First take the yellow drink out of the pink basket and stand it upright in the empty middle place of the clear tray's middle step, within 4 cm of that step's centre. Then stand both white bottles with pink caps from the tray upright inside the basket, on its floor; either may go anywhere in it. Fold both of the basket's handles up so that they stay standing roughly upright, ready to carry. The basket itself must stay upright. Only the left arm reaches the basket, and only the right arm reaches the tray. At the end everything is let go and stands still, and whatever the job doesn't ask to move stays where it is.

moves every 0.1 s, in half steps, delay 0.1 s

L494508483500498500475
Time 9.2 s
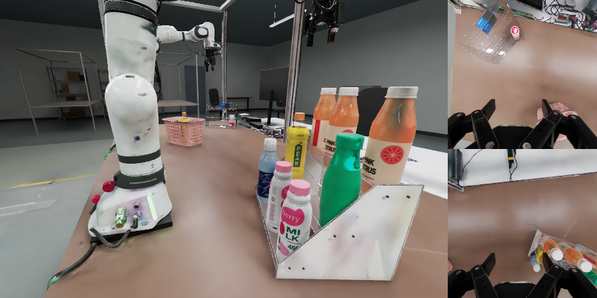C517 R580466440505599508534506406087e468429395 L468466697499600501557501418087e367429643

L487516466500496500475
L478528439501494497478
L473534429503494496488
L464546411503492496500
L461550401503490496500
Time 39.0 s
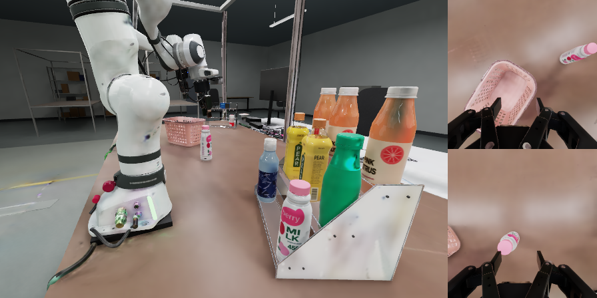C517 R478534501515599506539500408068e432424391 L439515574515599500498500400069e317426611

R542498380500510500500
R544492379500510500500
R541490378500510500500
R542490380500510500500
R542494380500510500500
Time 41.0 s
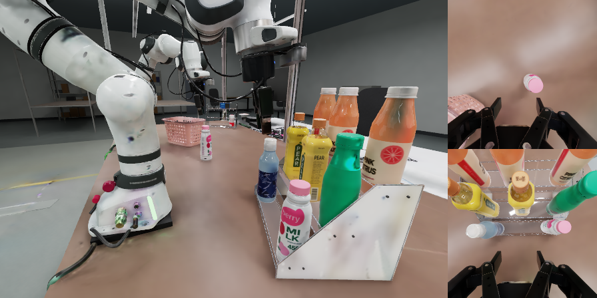C517 R526525372516599500499501400068e396438367 L469535519514599499498500400069e388440613

R545532390 L522532460
R540542397 L514524470
R534548420 L506512486
R528544436 L504504494
R519534459
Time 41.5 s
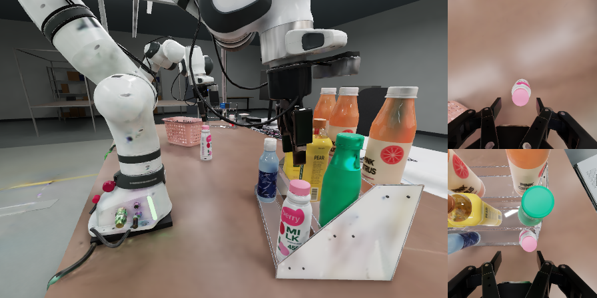C517 R535534348516599500499500400068e412430367 L474541511514599500498500400069e395448606

R514526470
R509512487 L497504499
R504502496 L497504499
R503498501
hold
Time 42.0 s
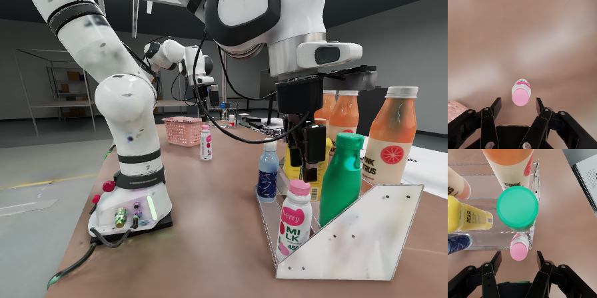C517 R537539341516599500499500400068e419427367 L474541511514599500498500400069e395449606

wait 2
R501516502 L500516500
R499532503 L500532500
R501548502 L501548497
R500552500 L501552497
R500542500 L502542499
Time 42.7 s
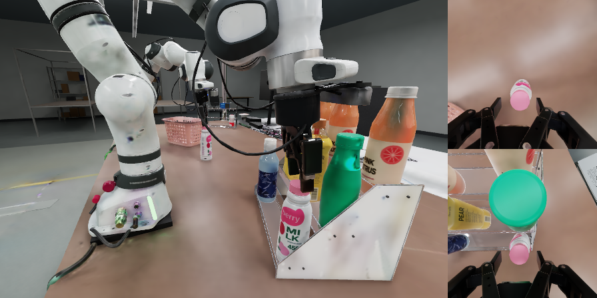C517 R537546342515599500499500400068e423427367 L474548510514599500498500400069e396450606

R501534502 L500530500
R503516501 L502512499
R502506499
hold
hold
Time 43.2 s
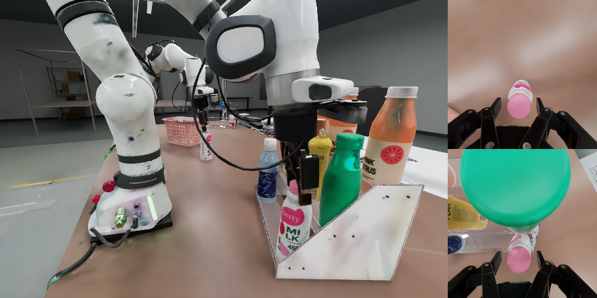C517 R537551342516599500499500400068e427426367 L474553510515599500498500400069e398452605

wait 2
R500500500500500500460 L500500500500500500460
R500500500500500500460 L500500500500500500460
R500500500500500500460 L500500500500500500460
R500500500500500500460 L500500500500500500460
R500500500500500500460 L500500500500500500460
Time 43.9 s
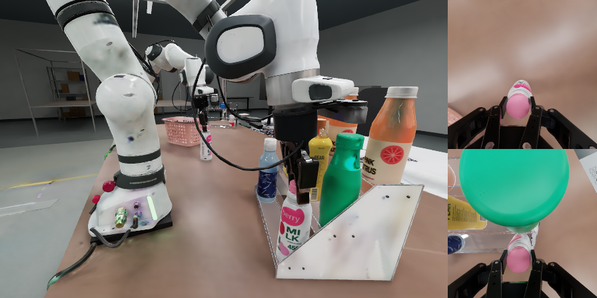C517 R537551342516599500499500400044e427426367 L474553510515599500498500400045e398452605

R500500500500500500460 L500502500500500500460
R500500500500500500460 L498502501500500500460
R500500500500500500460 L498502501500500500460
L498500501
L500500500
hold
L500500500
R500480500 L500480500
R500458500 L500460500
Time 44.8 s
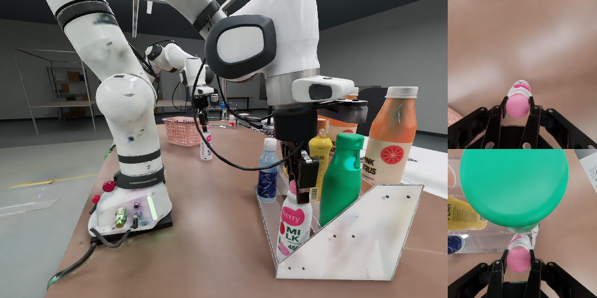C517 R537551342516599500499500400042e426426367 L474553510515599500498500400043e397452605

R500424500 L499428503
R498408496 L497410504
R489394514 L494392510500492500490
R480388531 L489380514499484503490
R459422574 L477376534501478502490
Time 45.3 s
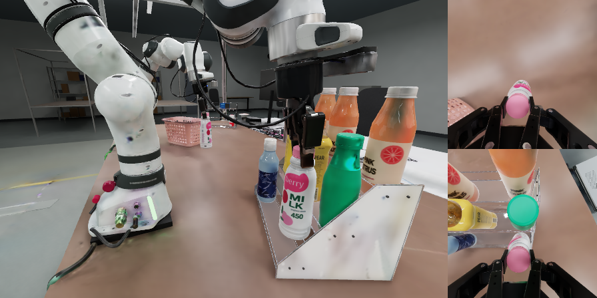C517 R537530344516599500499501400042e413430367 L474533511515599500503500400043e391445607

R444460602498498501490 L468380548501472502490
R435494620498494501490 L455402570500470500490
R436494617499492498490 L445418582498472501490
R437492615500492500490 L436446600498472501490
R439494618500492500490 L433460603498470501490
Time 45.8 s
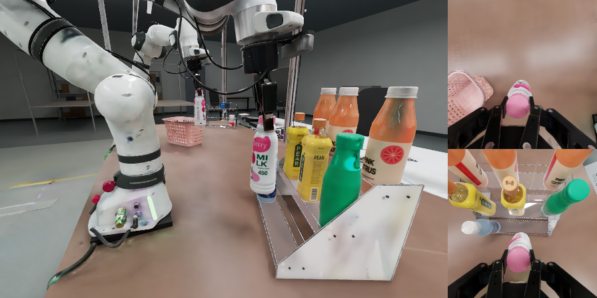C517 R524521368516599501504501400042e394439367 L465508525514599505526501403042e375432612

R442496619498492501490 L431480607498470501490
R444496620499492498490 L430490605497472499490
R445502622499492498490 L429496608499472498490
R450506622500492500490 L429500608499472498490
R455510624498492501490 L430498605497472499490
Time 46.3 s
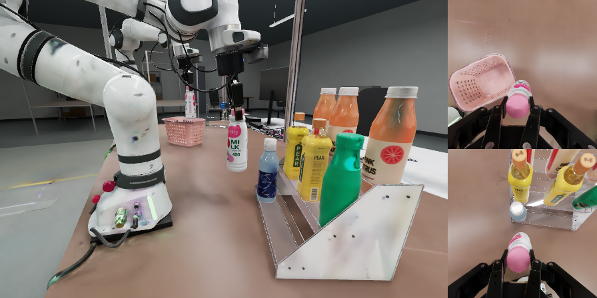C517 R508521403516599503514501401042e384450360 L446502557513599509554501416042e335424613

R460510625498492501490 L431498607497472499490
R463512626498492501490 L431498607498472501490
R463512626500492500490 L430498605498472501490
R464512628499492498490 L430504605497472499490
R463512626499492498490 L429508603499472498490
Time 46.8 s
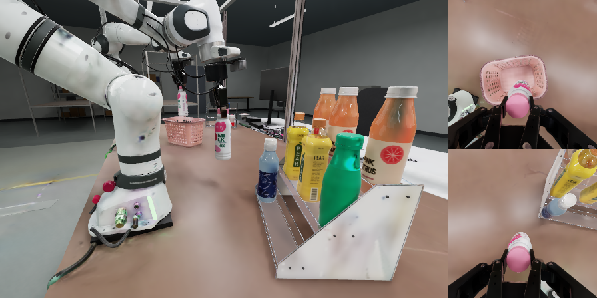C517 R497523433515599504523501403042e393444356 L430502583509599512574501432042e309429612

R464512628498492501490 L444552575499482498490
R464514628498492501490 L465590551497490499490
R465514630500490500490 L489626519
R464514628500490500490 L499628503
R463512626500492500490 L504620489
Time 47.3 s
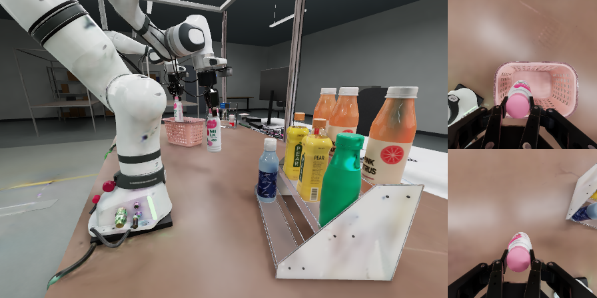C517 R487527466515599505532500405042e408431368 L418519602507599513584501445042e295436612

R464514628498492501490 L505614493
R466518627499492498490 L504594496
R468524626499492498490 L504578496
R475552605 L504552496
R479578587500498500490 L505538497
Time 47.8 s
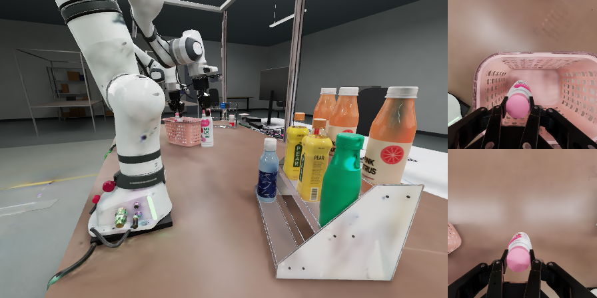C517 R476532501514599507541501409042e428424390 L418548601508599513583500445042e306430611

R491590549 L504516496
R497580526 L503502496
R504556504 L503496496
R500542504 L503496496
R501520502 L501496497
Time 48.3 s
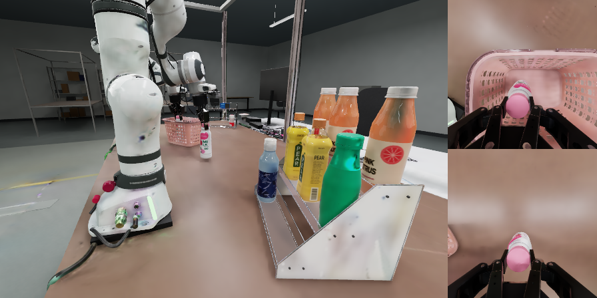C517 R473551510514599507541501409042e444426404 L419552601508599512583500445042e310429611

R501506502 L501496497
hold
hold
hold
hold
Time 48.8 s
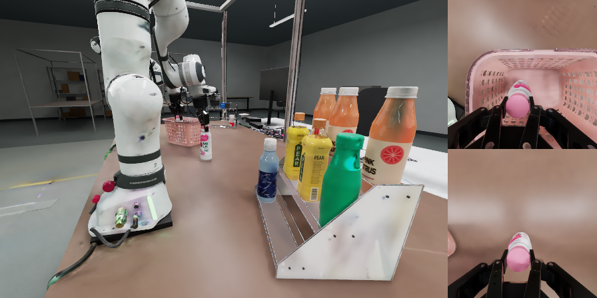C517 R473553510514599507541501409042e446426405 L419551601508599512583500445042e309429611

R501498502499500498526 L500500500500500500527
R503498501499500498526 L500500500500500500527
R500498500500500500526 L500500500500500500527
R500500500498500501519 L500498500500500500519
R499482498498500501510 L500480500500500500510
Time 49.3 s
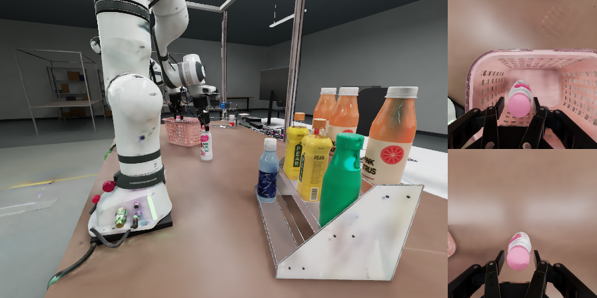C517 R474552510515599507541500409058e446426405 L419551601508599512583500445058e309429611

R500464500 L500460500
R501434497 L500432500
R500422491 L498418496
R514416466 L516416470501510502500
R527416442 L533422445501518502500
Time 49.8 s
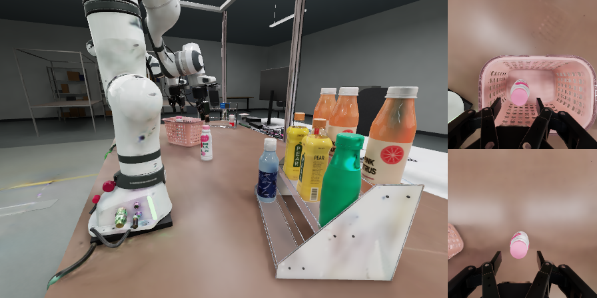C517 R474539509515599506541500409068e437425399 L419537600509599512582499443069e303432611

R543428416 L556462416501528502500
R542440405 L564494405501534502500
R546448400 L568514396500536500500
R547446402 L570508399500534500500
R545442403 L570504399500534500500
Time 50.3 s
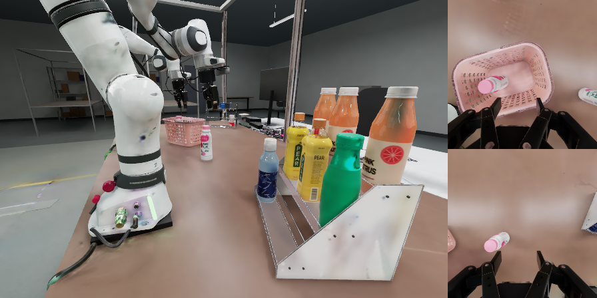C517 R486522487515599506541499409068e419426382 L433530576512599509563500422069e319426612

R544444401 L570506395500536500500
R545446403 L571506397500536500500
R545446403 L570506399502536499500
R544448410 L571506397502536499500
R542450414 L570508395500534500500
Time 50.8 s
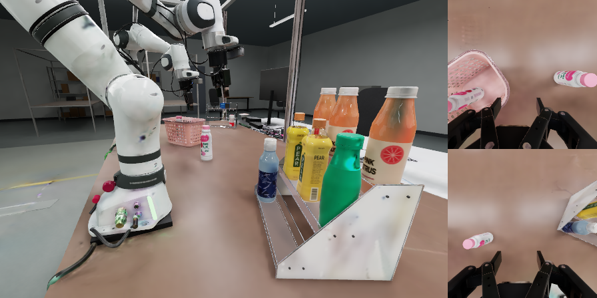C517 R498509465515599506541500409068e409430370 L449531552514599505536500407069e347423614

R533460432 L569508398501534502500
R528466441 L568508396502534499500
R519476461 L562514401502532499500
R513482469 L559522408502528499500
R506492486 L548532426502514499500
